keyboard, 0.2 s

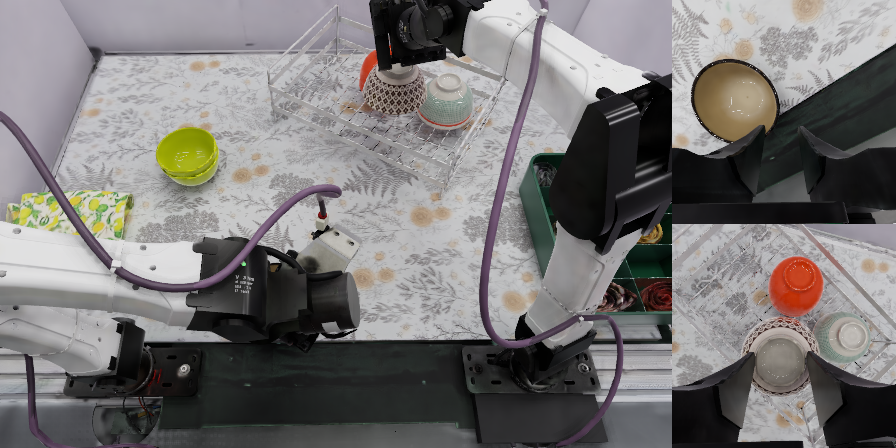R 103 488 608, -19 65 74, 97 -1 26, 56. L -54 605 198, 22 87 45, 83 8 -55, 37. Camera 706, 0 87 50, 100 0 0

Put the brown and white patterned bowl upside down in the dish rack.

R> x41 L> s1
